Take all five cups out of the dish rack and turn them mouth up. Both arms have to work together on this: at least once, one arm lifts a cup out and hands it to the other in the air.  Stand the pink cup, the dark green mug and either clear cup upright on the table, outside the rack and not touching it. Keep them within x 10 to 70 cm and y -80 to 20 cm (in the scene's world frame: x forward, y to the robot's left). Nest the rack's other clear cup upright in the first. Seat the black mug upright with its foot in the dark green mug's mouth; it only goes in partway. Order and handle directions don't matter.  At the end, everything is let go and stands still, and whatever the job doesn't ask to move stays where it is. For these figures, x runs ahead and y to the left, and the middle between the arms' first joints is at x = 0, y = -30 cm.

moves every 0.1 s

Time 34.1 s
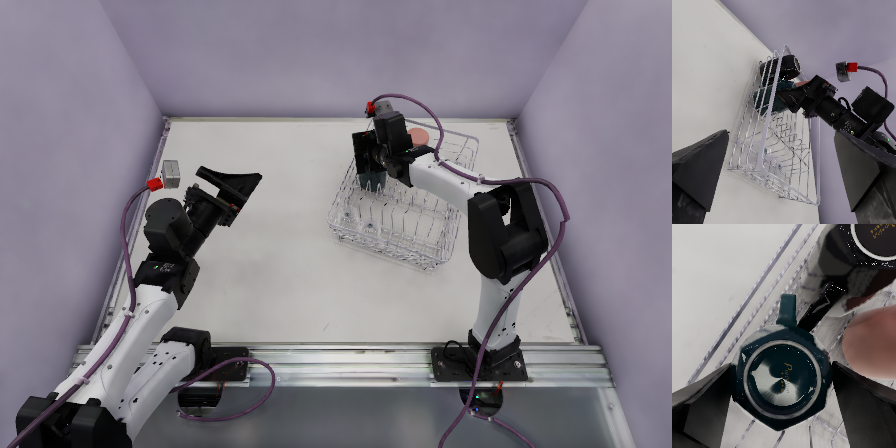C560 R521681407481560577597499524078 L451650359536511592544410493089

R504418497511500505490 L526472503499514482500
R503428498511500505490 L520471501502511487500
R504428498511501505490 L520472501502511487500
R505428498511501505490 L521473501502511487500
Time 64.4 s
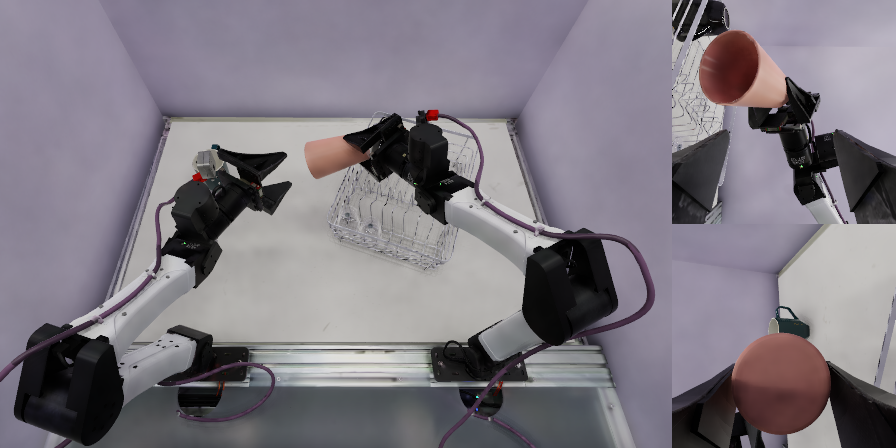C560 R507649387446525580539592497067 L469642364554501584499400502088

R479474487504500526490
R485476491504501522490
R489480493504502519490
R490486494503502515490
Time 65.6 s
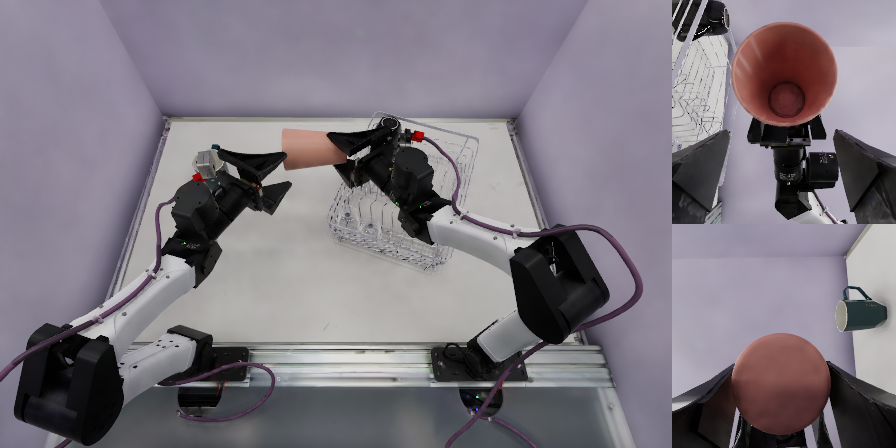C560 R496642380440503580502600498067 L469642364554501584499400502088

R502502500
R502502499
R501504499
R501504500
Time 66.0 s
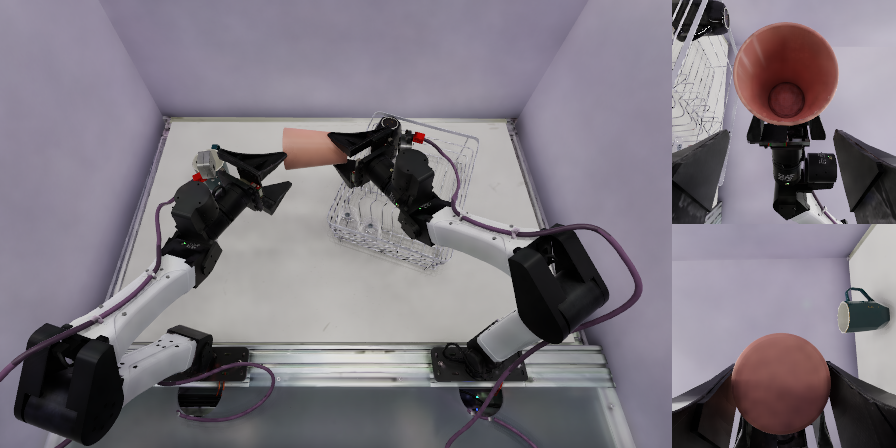C560 R496643380441502581501600498067 L469642364554501584499400502088

hold
hold
hold
hold
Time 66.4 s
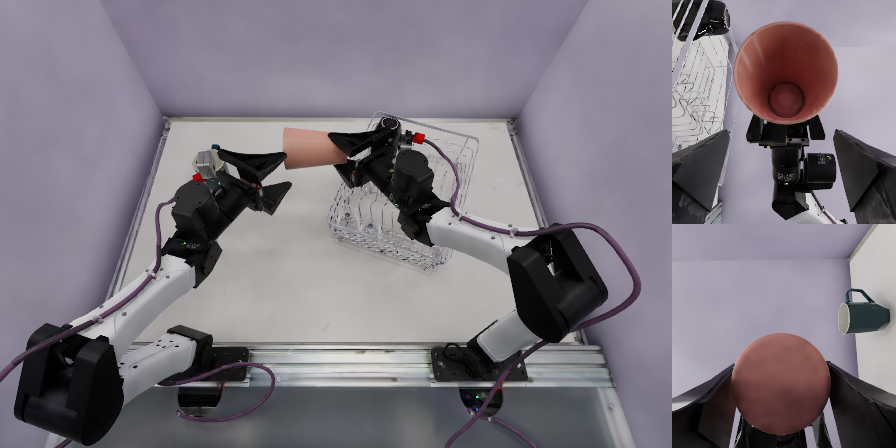C560 R496643380441501581500600499067 L469642364554501584499400502088

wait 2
L507498503
L513497505
L525495513
L531493520
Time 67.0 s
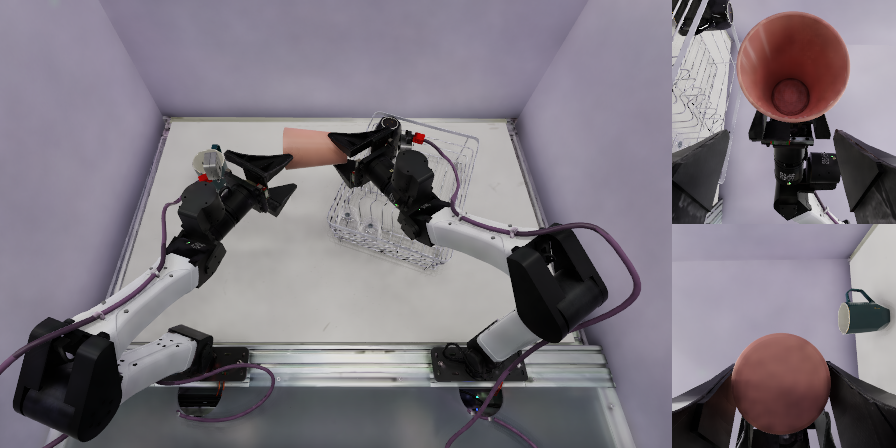C560 R496643380441501581500600499067 L474644364555503583500400504088

L527489523
L520486524503498499500
L513483523505498498500
L513482523505498498500
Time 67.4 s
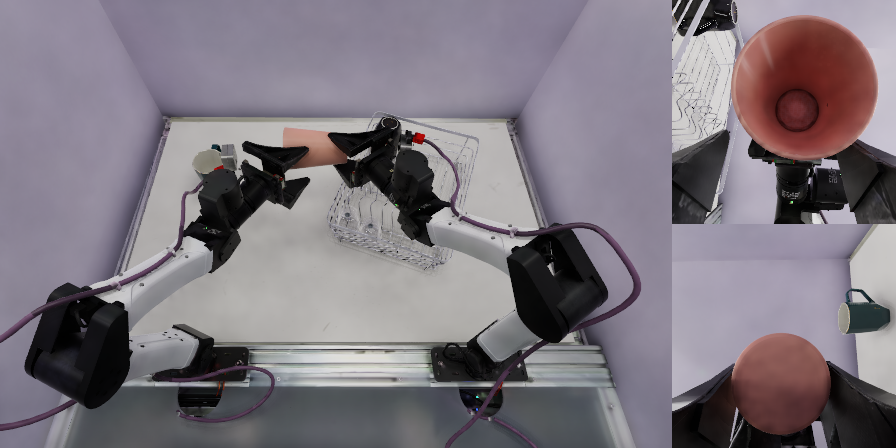C560 R496643380441501581500600499067 L479645369555506583501400507088

L512484520505499498500
L512486517505499498500
L509487513505499498500
L508488512504499498500
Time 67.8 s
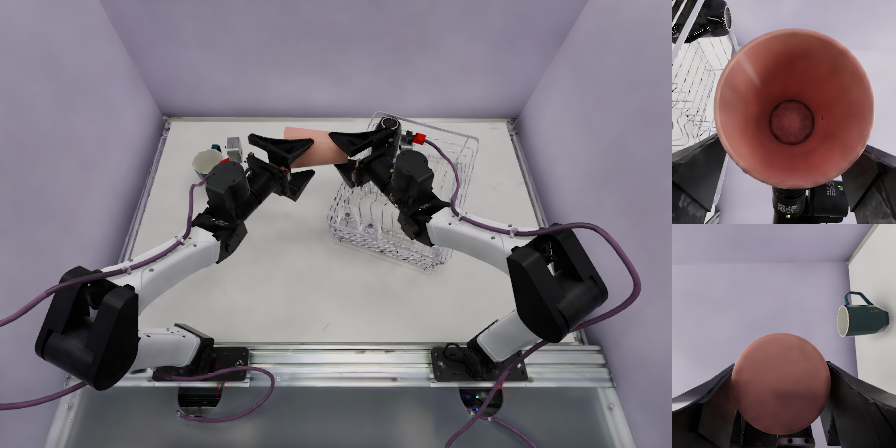C560 R496643381442501582501600499067 L482644374554505584500400506088

L508489512504500499500
R499500498 L509489513504500499500
L510489513504500499500
L509489511504500499500
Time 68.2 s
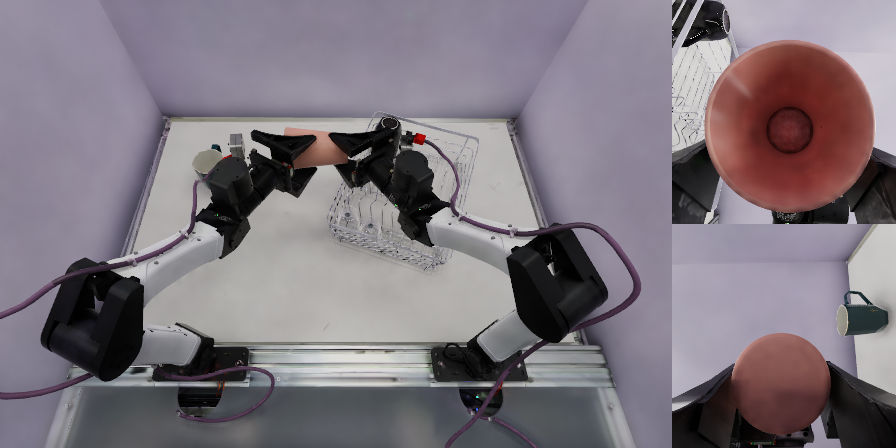C560 R496643381442502582501600498067 L483644376554505584500400506088

L507489508504500499500
L505489506504500499500
L505489505504500499500
L505489505504500499500
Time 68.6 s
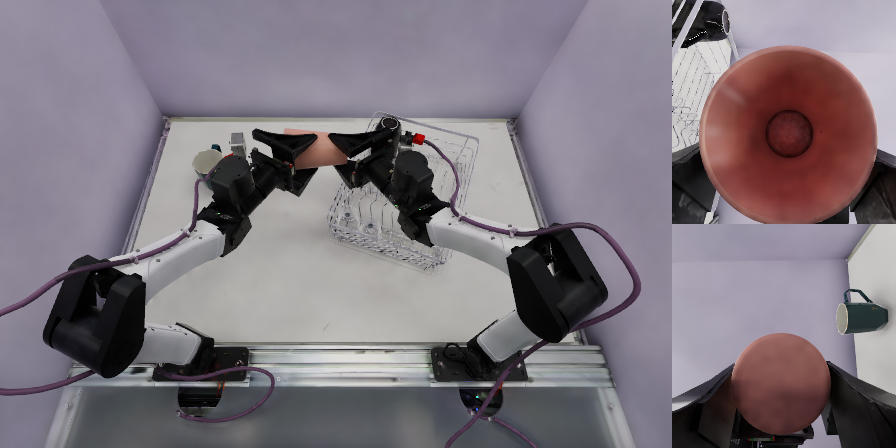C560 R496643380442502581501600498067 L483644377554505584500400506088

L505489505504500499500
L504490504504500499500
L503492502503500499500
L501495501
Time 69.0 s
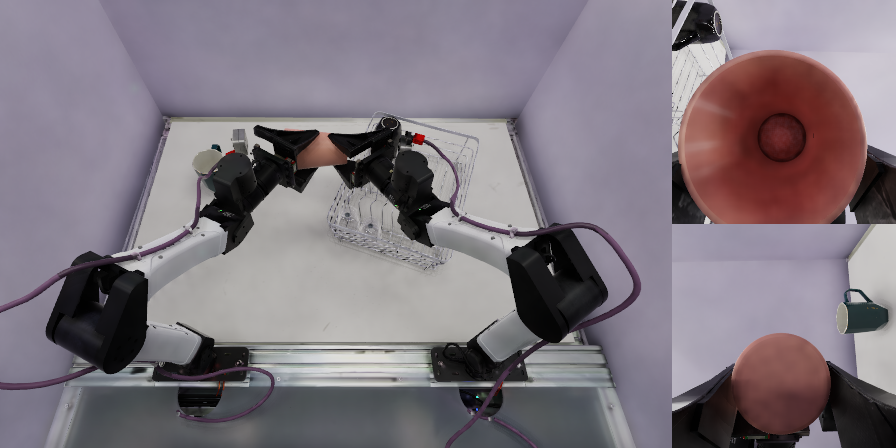C560 R496643380442502581501600498067 L484642378554503584500400504088

L500497501
L500497500
L500498500
hold
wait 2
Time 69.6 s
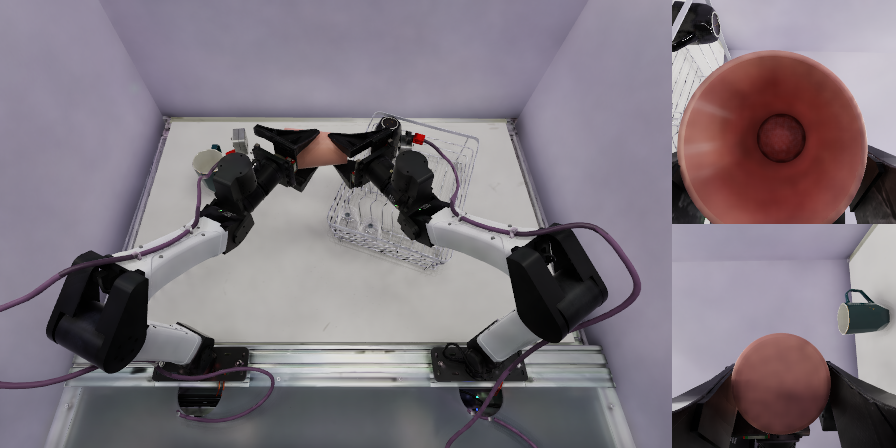C560 R496643380442501581500600499067 L484641378554502584499400503088

L500499500500500500460
L500499500500500500460
R500503500 L500499500500500500460
R500503500 L500499499500500500460
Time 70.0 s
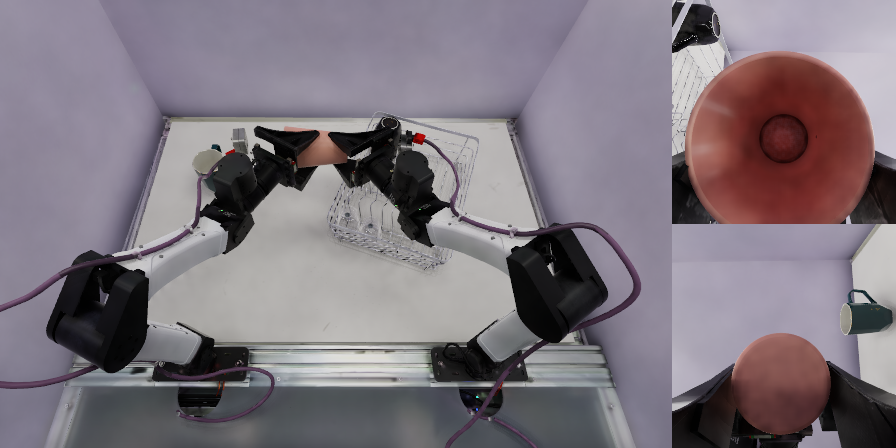C560 R496642380442500581500600499067 L484642378554502584500400503080

R500503500 L500499500500500500460
R500503500
R500503500
R500503500
R500503500
R500503500
R500503500
R500503500
R500503500
R500502500
R500502500
R500502500
R500502500
R500502500
R500502500499500499522
R500503500499500499522
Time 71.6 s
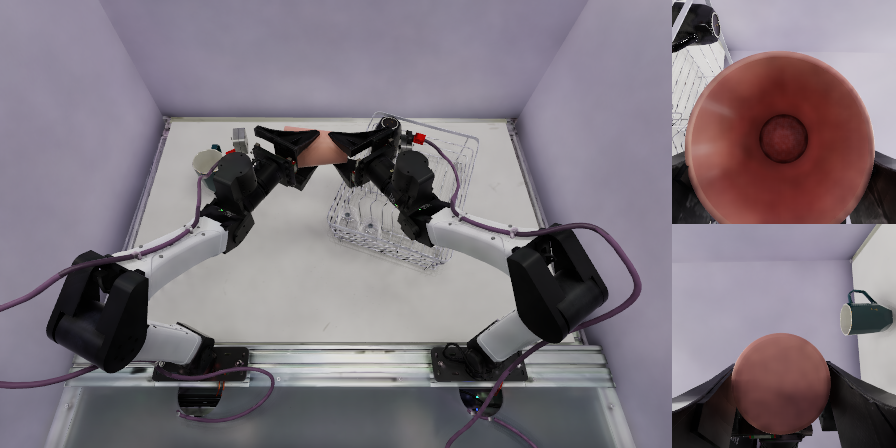C560 R496643380442502581500600498076 L484641378554502584500400503080

R500503500499500499521
R500497500
R500495500 L500502499
R500495500 L500502499
R500495500 L500502499
R503495495 L493502499
R507496490 L487502499
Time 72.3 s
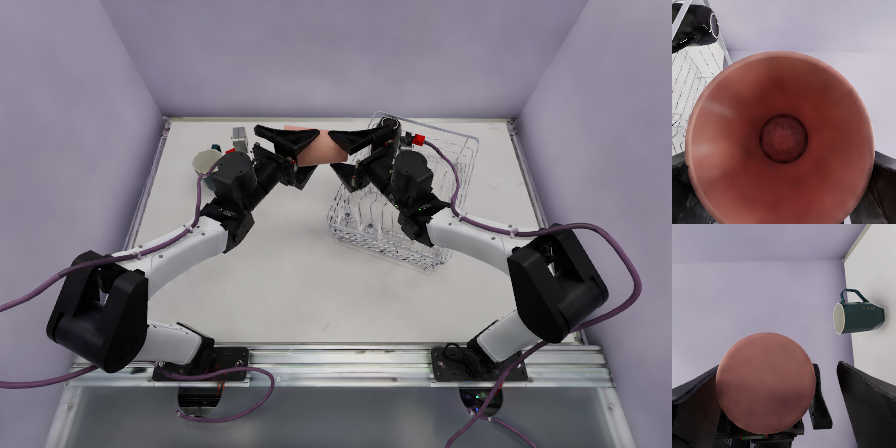C560 R496644380442503581502600497088 L484641378554502584500400502080

R512498483503497498500 L476506503500501503490
R515500479504494495500 L466509505501501507490
R512503483505490489500 L465516510502501514490
R508507488506486485500 L473523510502504520490
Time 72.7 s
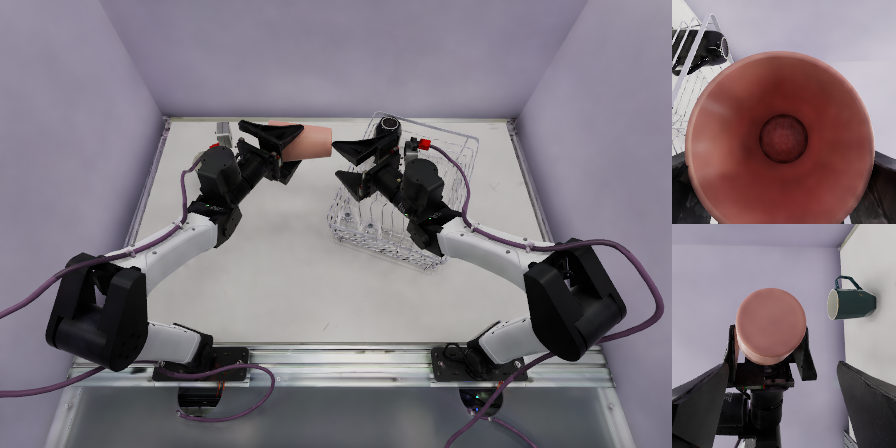C560 R499644374437504577507600500088 L475642382551503586506400500080

R506512495507485481500 L484530510501506525490
R504516496507483479500 L488532514501507528490
R501512496508481479500 L488536519500506529490
R500507497509480480500 L487542521499505530490
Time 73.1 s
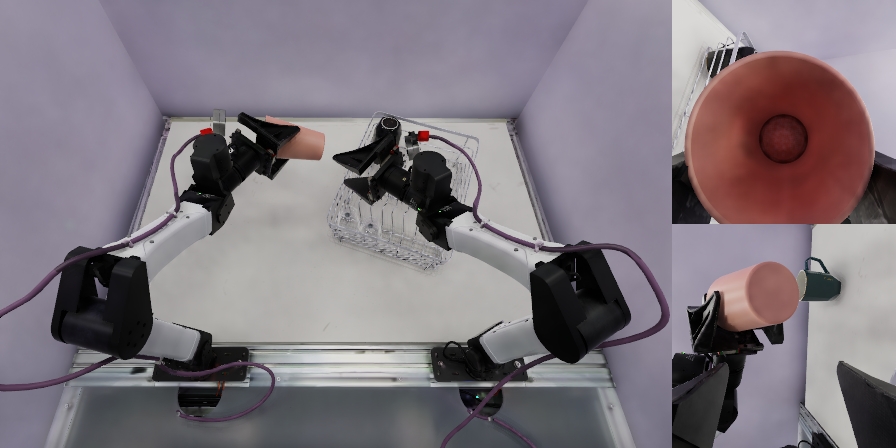C560 R501649372428514568526596508088 L471647387553512584529404496080

R500507498510480480500 L486545520499505531490
R500512498509481479500 L485544519499505531490
R501518498507481478500 L484542519499505531490
R502519499507481478500 L483541519500505530490
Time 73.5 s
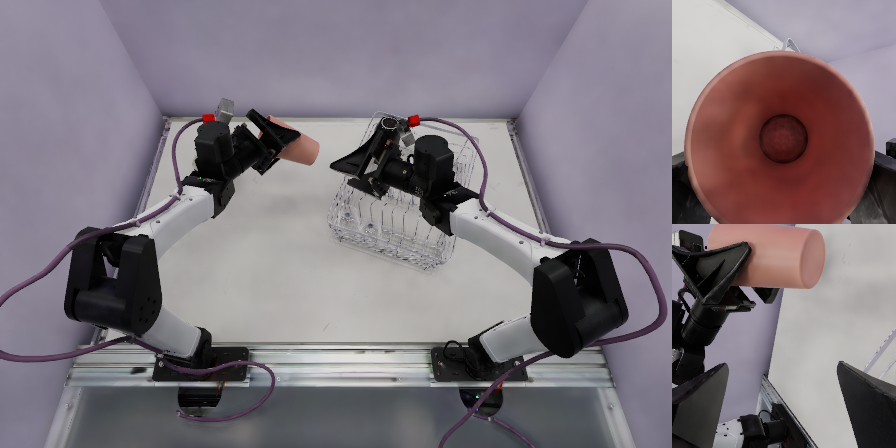C560 R500651370420523555541588522088 L467656394550525583554416493080

R503519499507481478500 L482541520500504530490
R504519499507482478500 L480542520500504531490
R505520498506482477500 L478542521499503531490
R505520498506482477500 L477541521500502531490
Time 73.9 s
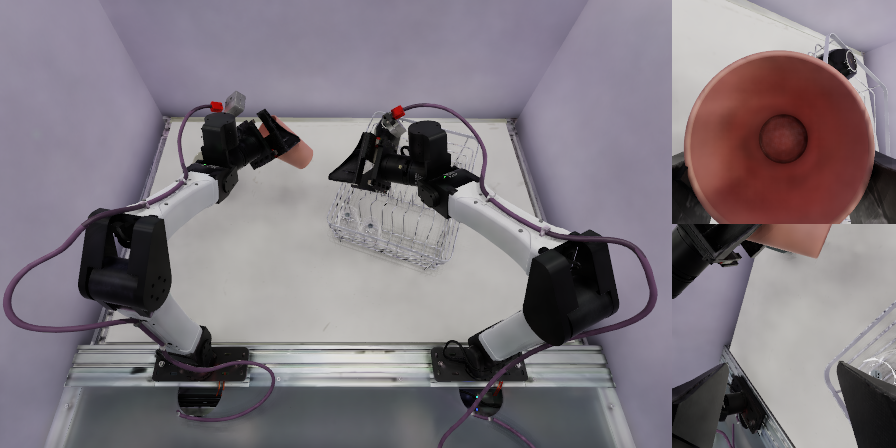C560 R500655369418536544553576537088 L464664401546535582574433487080

R506520499506482477500 L476540521500501531490
R507522498506481478500 L475541521500501531490
R507523496505481478500 L475540521500501531490
R506522494505481478500 L476539521500502531490
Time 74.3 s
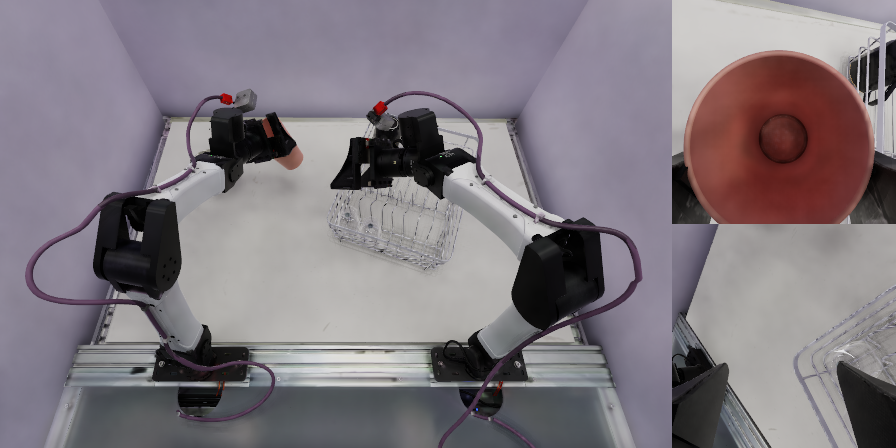C560 R501659369421551534561560552088 L459672408537544582588456484080

R506521494505481478500 L476539521500502531490
R505520494505481477500 L476538521500502531490
R505521494506482477500 L477539519500501529490
R506523495505482476500 L478541517499501528490
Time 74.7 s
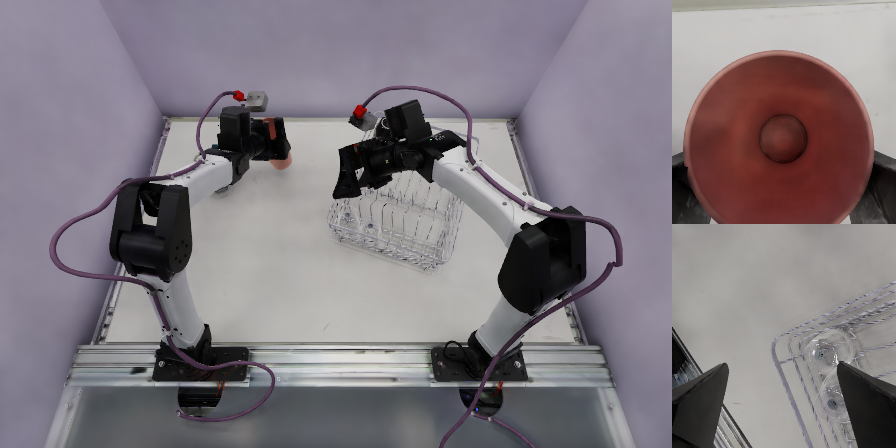C560 R501663368427564524560544567088 L454681415526550582596482481080

R508523495505483477500 L482542511499501521490
R508520497505485478500 L487539507499501515490
R508517497504488482500 L492531504500501510490
R507517497504488481500 L495525502500500506490
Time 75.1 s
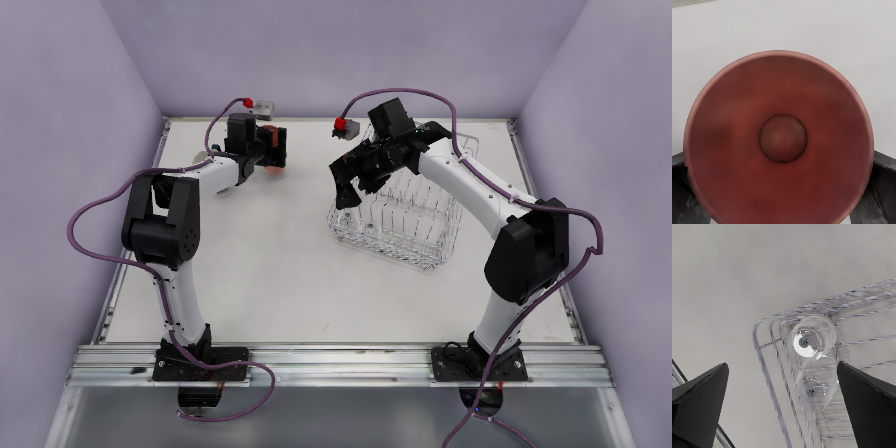C560 R502668366437575518556529578088 L450690417519554582598496480080

R507517498504487480500 L497524500500500504490
R506518500505486479500 L498522497
R507518499505486479500 L499521495
R508516499503488482500 L499520493497500501490
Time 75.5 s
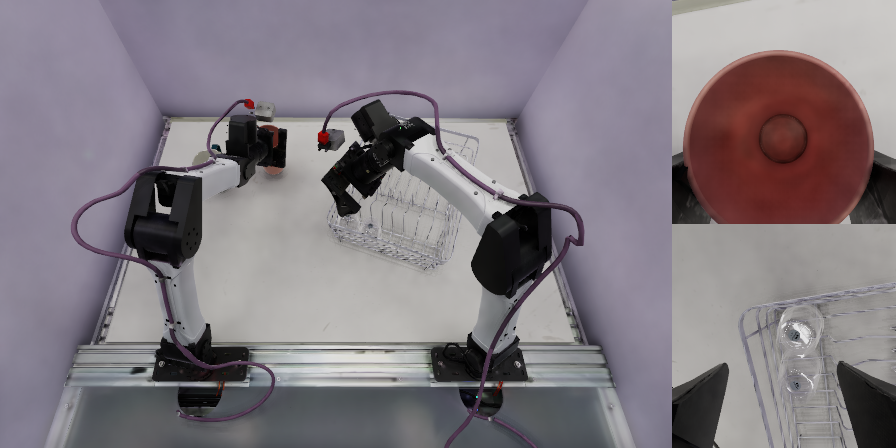C560 R502671365448584514548515587088 L450691419518552583598498480080

R509513499503490483500 L499519493497500501490
R508512500503490484500 L499519493496500501490
R507512500503491485500 L499518493496500501490
R505511500502492487500 L500512496
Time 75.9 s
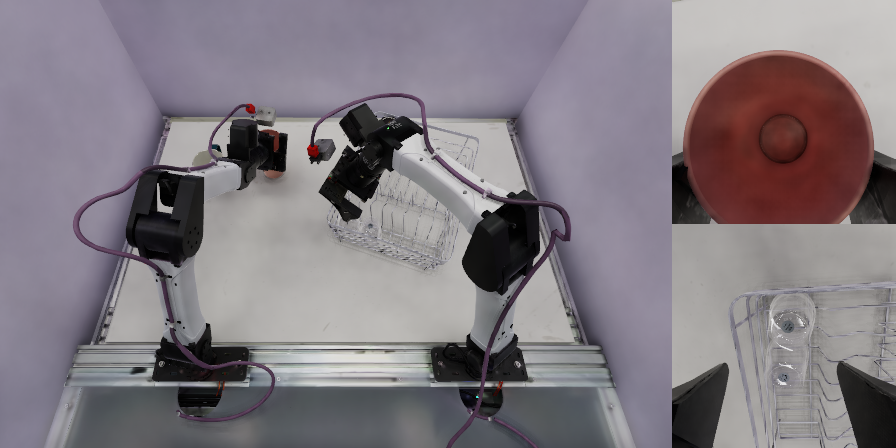C560 R503674364458590513539505592088 L450695417518554582598498480080

R505510501502494489500 L500505497
R505507502501497492500
R504505502500499495500
R502504502499500496500
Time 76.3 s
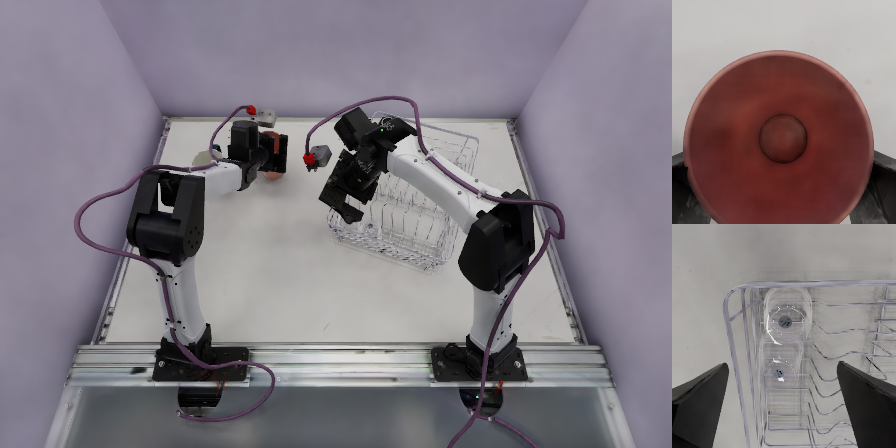C560 R504675364463592513535501594088 L450695417518555582598498480080

R501503502
R500503502
R500503502
R500504501
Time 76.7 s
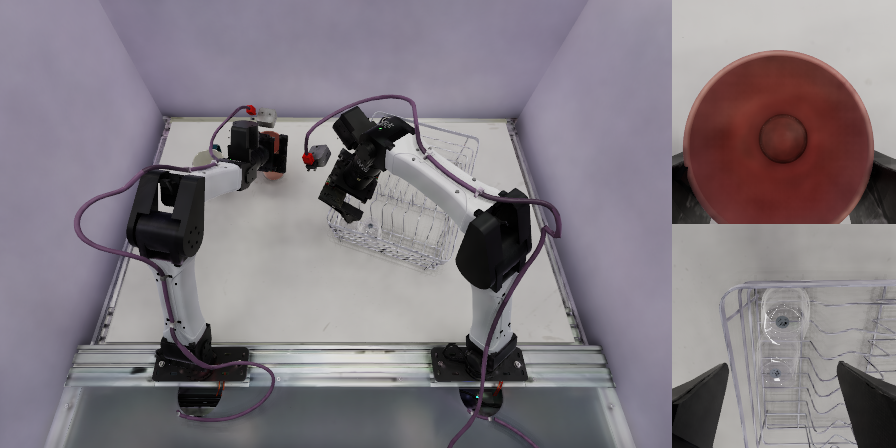C560 R504676364465593513535500594088 L450695417518555582598498480080

R500503500
hold
hold
hold
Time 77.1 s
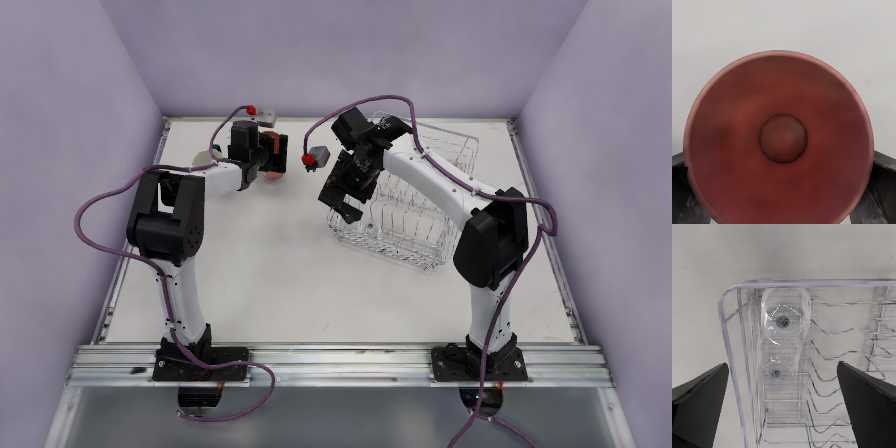C560 R504676364466593512535501594088 L450695417518554582598498480080

hold
hold
R499504501501501501474 L499501499499500500514
R498508501501501501474 L499501499500500500509
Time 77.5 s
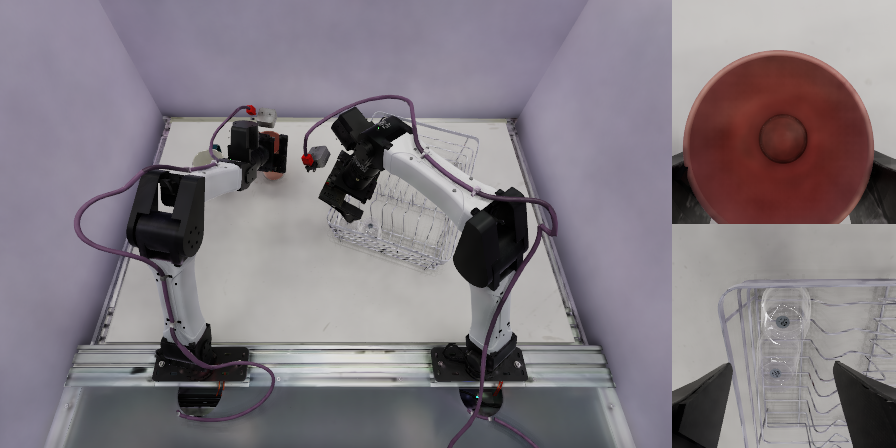C560 R504676364466593512535501594073 L450695417518555582598498480083

R496517502500501501480 L498496491499500500508
R495526502 L496490483
R495531502 L495480478
R495533503 L495469478503500499500
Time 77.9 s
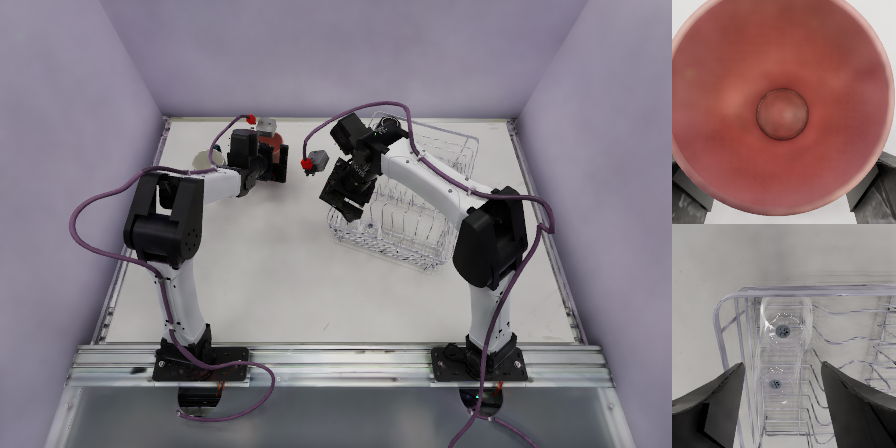C560 R504681365466593512535501594062 L449699411517559579598498480087

R494530503 L496461483506500499500
R495525503 L496464487506500499500
R495521503 L497474489504500499500
R496516502 L498481493
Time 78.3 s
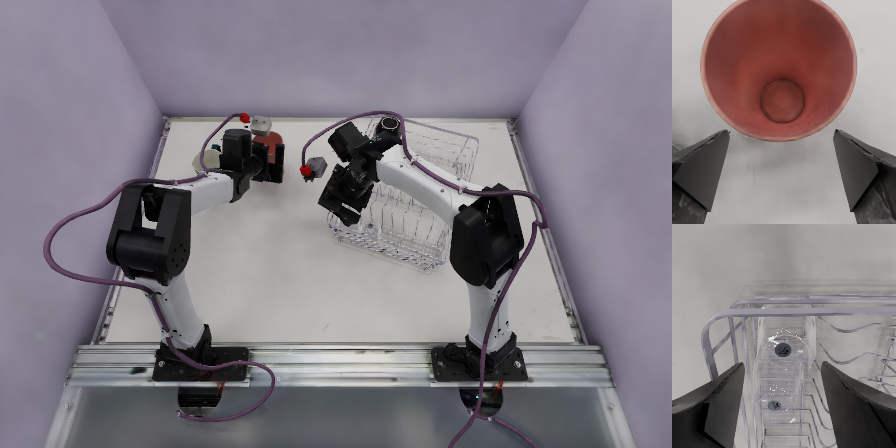C560 R502686365466593512535501594062 L448692406518556581598498480087

R497516501 L498484494
R498517500 L497483494
R499519499 L497482493
R499519499 L497480492
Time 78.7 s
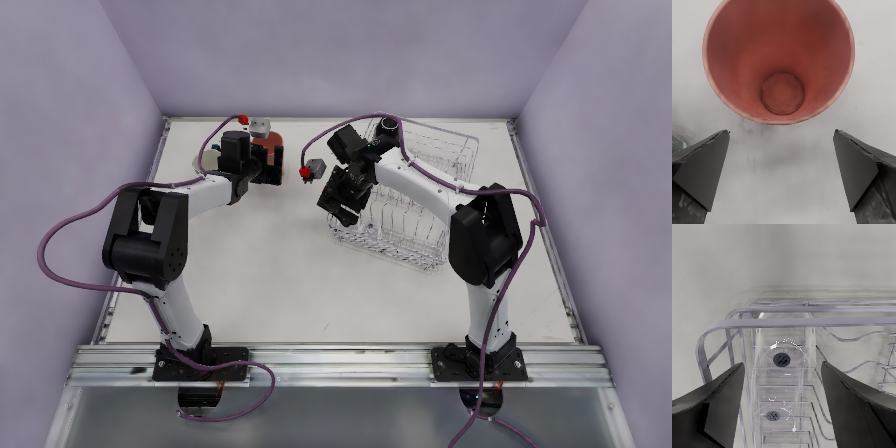C560 R502689366465593513535500594062 L447691404518556581598498480087

R499519500 L497480493
R499516499 L497482495
R499514499 L498485497
R500512498 L498487499
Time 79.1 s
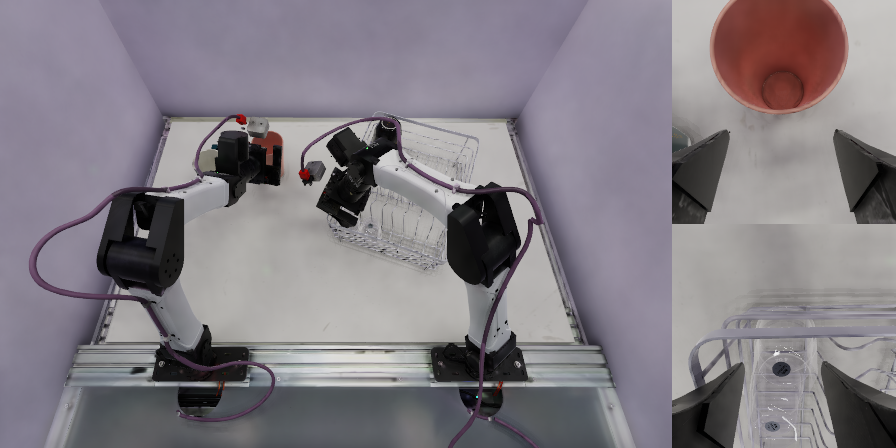C560 R501691366465593513535500594062 L447689402518556581598498480087

R501510498 L498489499
R501510498 L498488500
R501510498 L498488500
R501508498 L499488501
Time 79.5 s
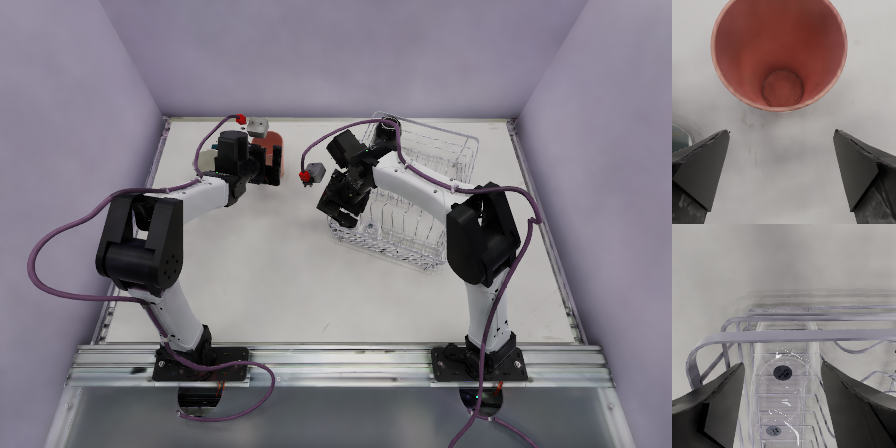C560 R501692366465593512535501594062 L447688402518556581598498480087

R500505499 L499490501
R500502500 L498495501
L499499501
hold
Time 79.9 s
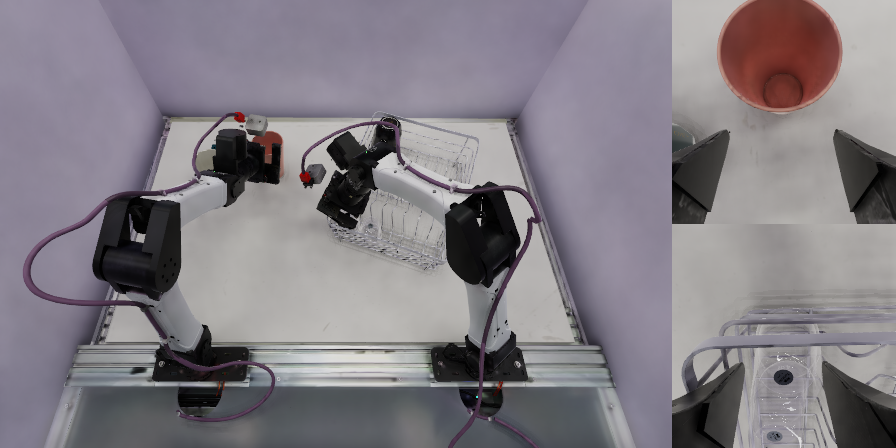C560 R501693366465593513536501593062 L447687402518555582598498480087

hold
hold
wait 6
R500500500500499500460 L502497500499500498500
R500500500500499500460 L503495498498500495500
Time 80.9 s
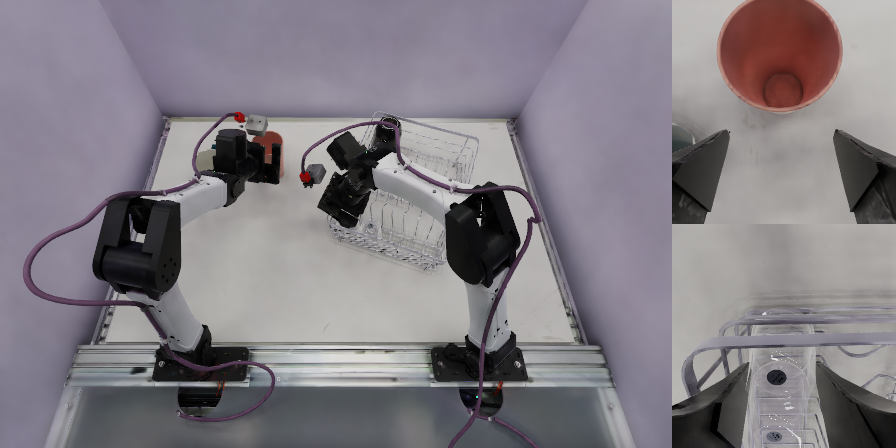C560 R501693366465593513536501593052 L447687402518555582598498480087

R500500500500499500460 L508489493496501489500
R500500500500499500460 L513482489495502482500
R501497500500499500460 L519473485494503476500
R501494500501500500460 L520467484494503472500
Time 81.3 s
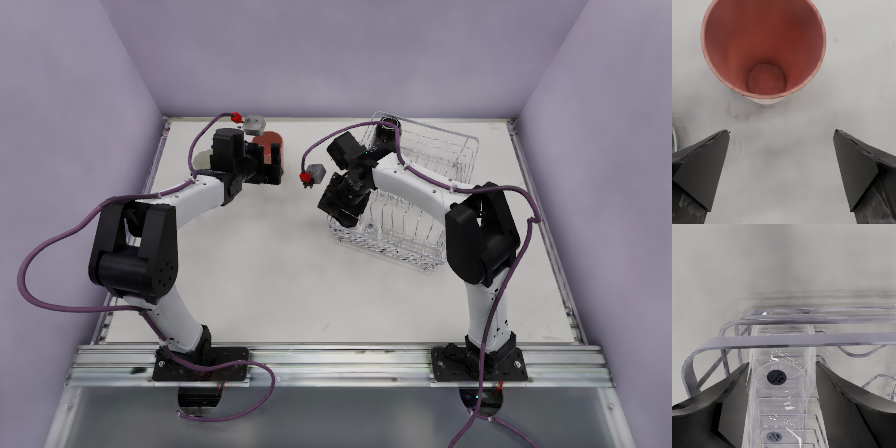C560 R501693366465593513536501593051 L450685398525557578597485479087

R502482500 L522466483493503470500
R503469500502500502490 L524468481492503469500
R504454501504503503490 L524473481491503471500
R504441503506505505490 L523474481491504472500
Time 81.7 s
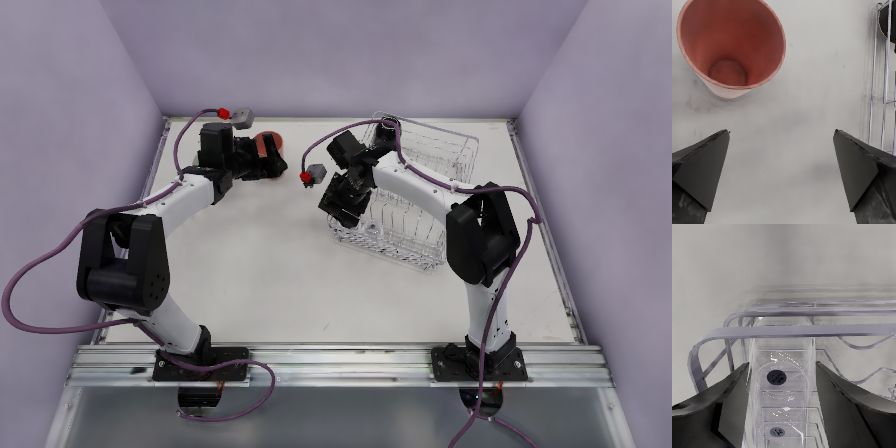C560 R502691365467594511536502593051 L455677394540553575590461480087

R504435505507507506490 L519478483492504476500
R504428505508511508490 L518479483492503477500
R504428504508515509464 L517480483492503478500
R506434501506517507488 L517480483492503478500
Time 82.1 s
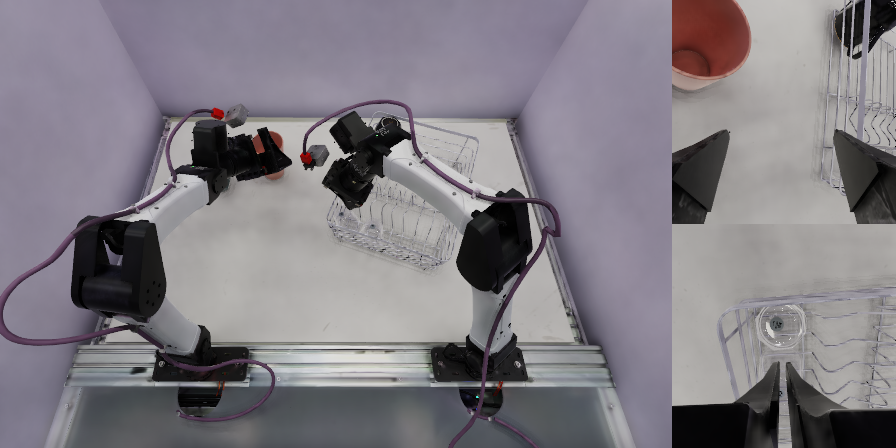C560 R502676366462591518543499590003 L459671391550548572580443482087

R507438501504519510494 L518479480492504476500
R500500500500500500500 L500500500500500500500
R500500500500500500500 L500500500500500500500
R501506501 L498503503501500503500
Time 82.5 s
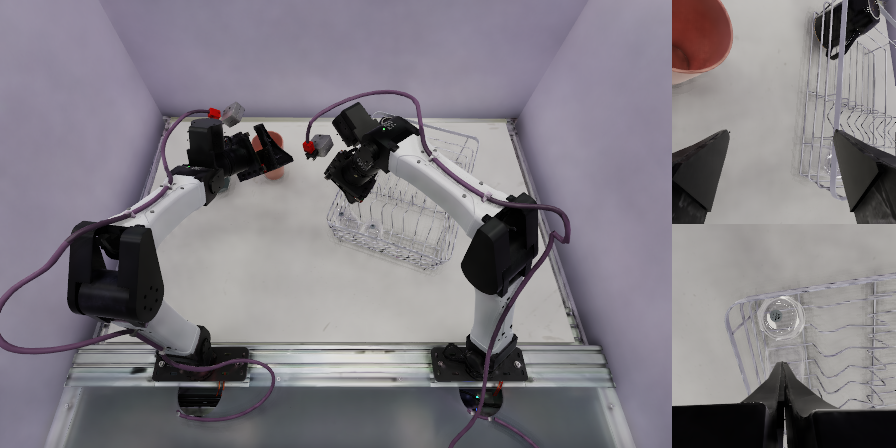C560 R502672365462590521548500588000 L460668390554545571576437483087

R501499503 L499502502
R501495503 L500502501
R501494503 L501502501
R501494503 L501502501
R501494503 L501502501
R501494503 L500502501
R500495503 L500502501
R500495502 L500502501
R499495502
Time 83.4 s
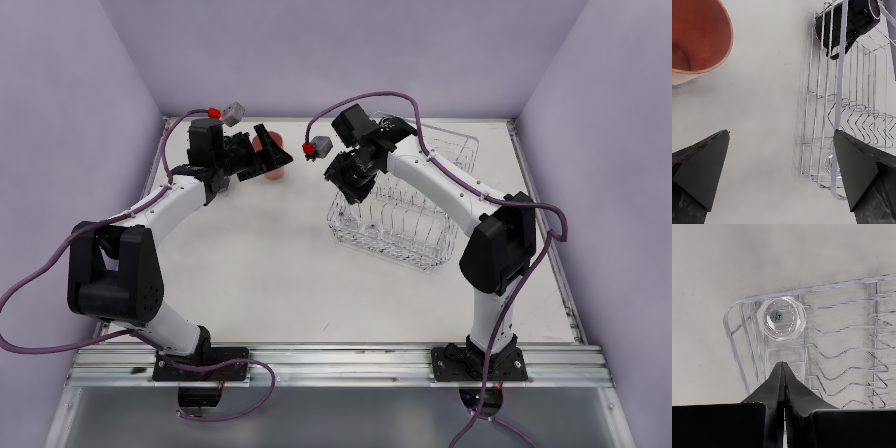C560 R502672365463590521548500588000 L460668390554545571576437482087

R498498502501498499540 L501502501
R498501502500497497540 L501502501
R497509502497495493540 L501503500
R499520502494493488525 L500502500
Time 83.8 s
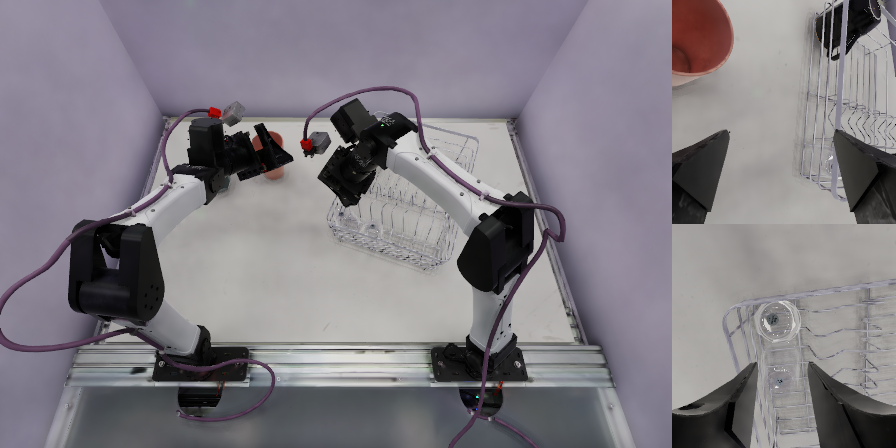C560 R501670367463590521546498589045 L460668390554545571576437483087

R499529500492492485521
R501532496491490483512
R501530493491490483500
R501526493492490483500
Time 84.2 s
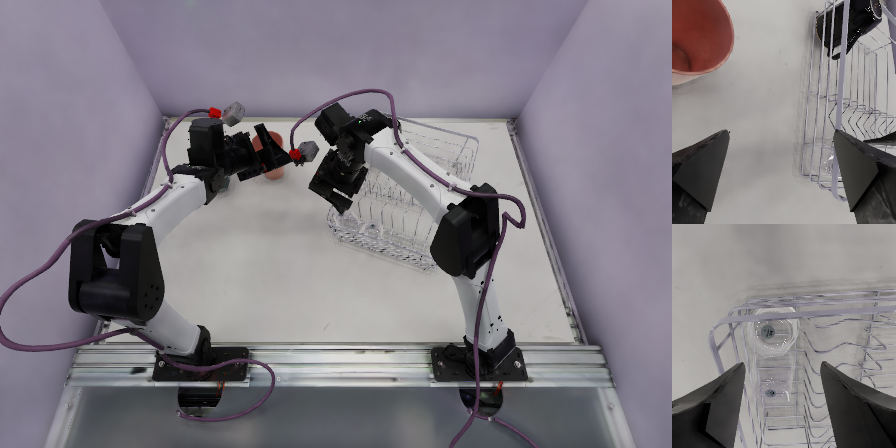C560 R499678369473595513538499592061 L460668390554546571576437483087

R502526494494492486500
R504527493495495489500
R505525492496497492500
R504522494497498494500
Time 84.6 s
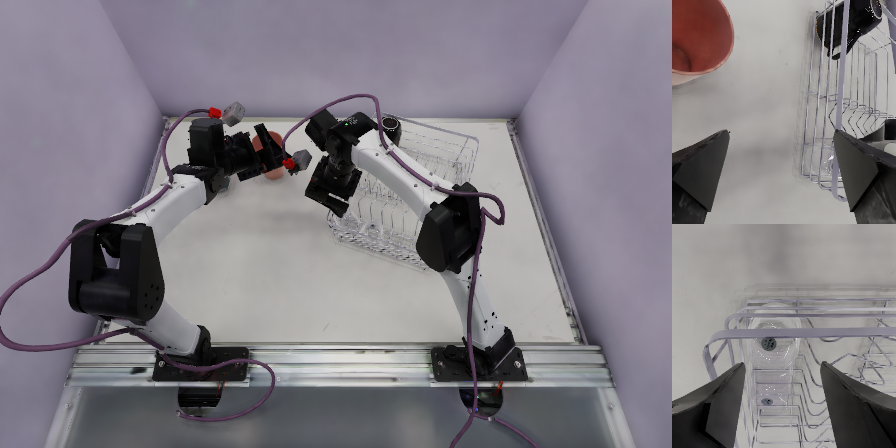C560 R498683369479597509534499594061 L460668390554546571576437483087

R503522494497498495500
R501523495497499496500
R499523496498499497500
R499524497498499497500
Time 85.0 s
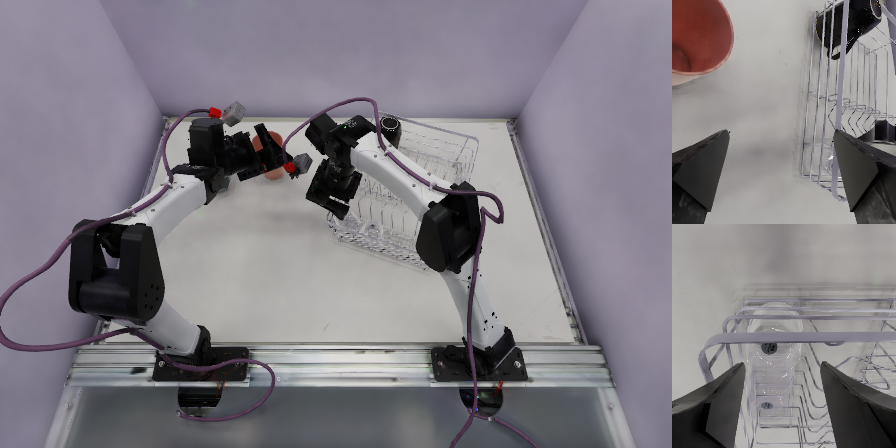C560 R499686368480598508533499594061 L460668390554546571576437483087

R498525497498499497500
R498522497498499497500
R499520497498499497500
R500518496498499497500
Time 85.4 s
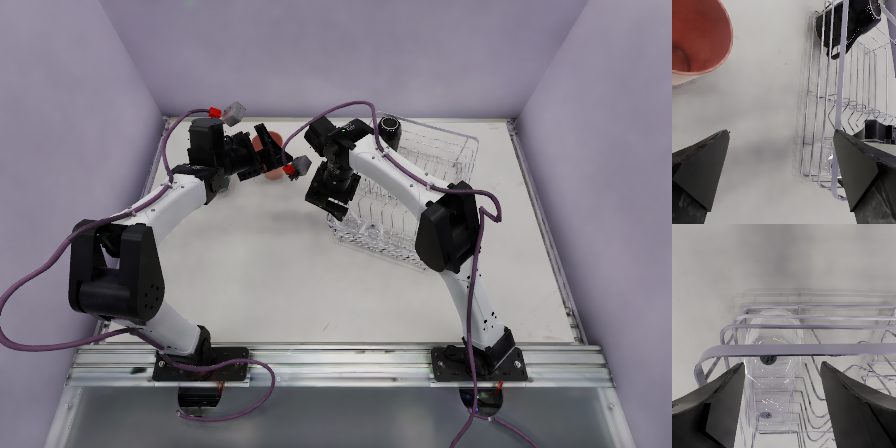C560 R498687369480598508533499594061 L460668390554546571576437482087

R501517495498499497500
R502516495497499496500
R501515495497500496500
R501512495498500497500
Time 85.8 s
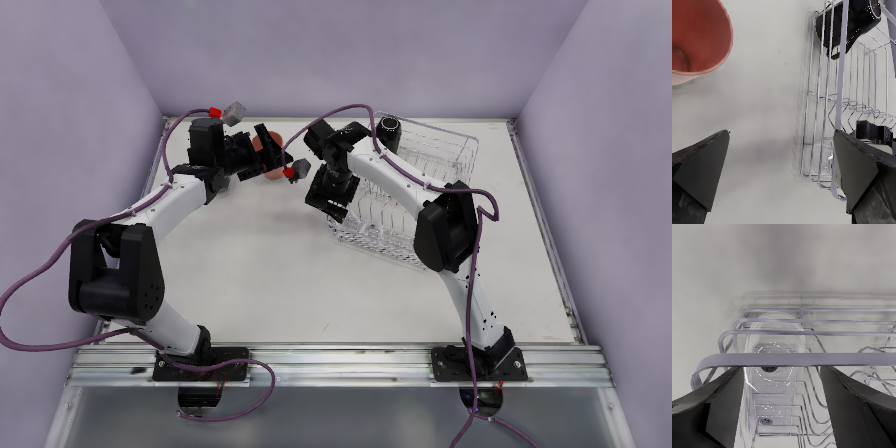C560 R498690368482598507532500595061 L460668390554546571576437482087

R501508496
R502503497
R500498500
R500497501
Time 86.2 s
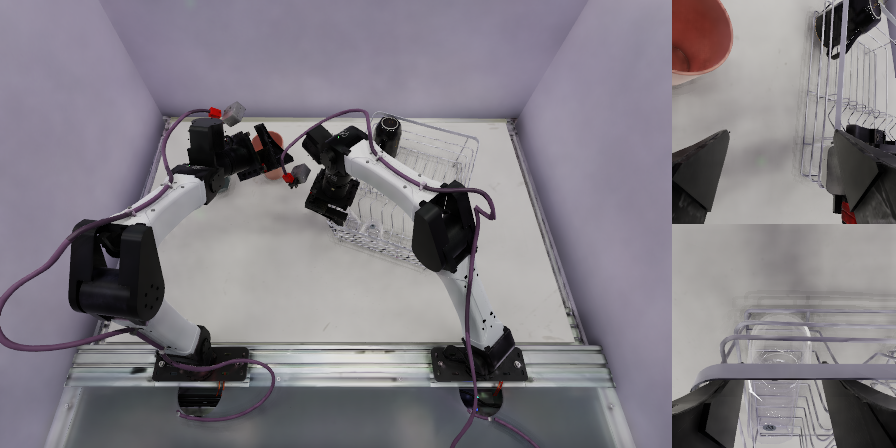C560 R498692367484599505532500595061 L460668390554546571576437482087

R500497501
R500497501
R500497501
R500497501
R500497501
R500497501
R500497501
R500498501
R500499501500500501493
R501500501500500501493
R501500501500500500495
hold
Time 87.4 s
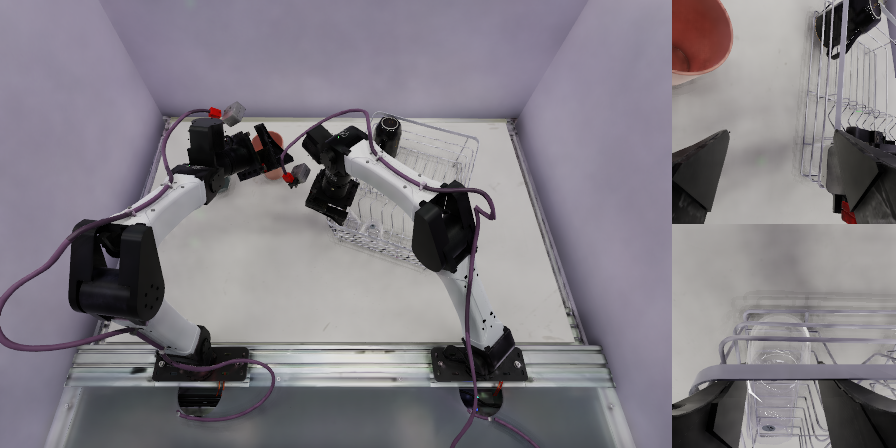C560 R498692368484598506532500595055 L460668390554546571576437482087

hold
hold
R501500500500500500460 L500499500500500499500
R501500500500500500460 L500498500499500497500
R500500500500500500460 L499494500498500494500
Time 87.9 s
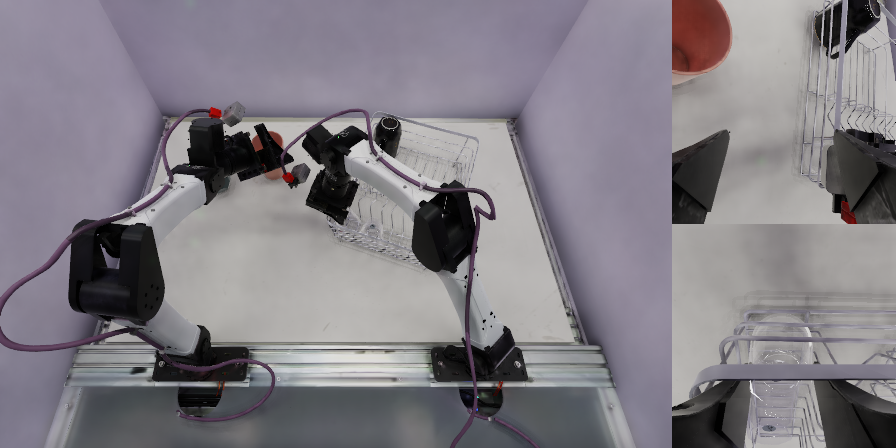C560 R498692367483598506532500595049 L460668390555545570575437482087

R500499500500500500460 L498491500497500491500
R500499500500500500460 L497488500497500488500
R500498500 L498486500496500486500
R500494500 L499486499495500485500
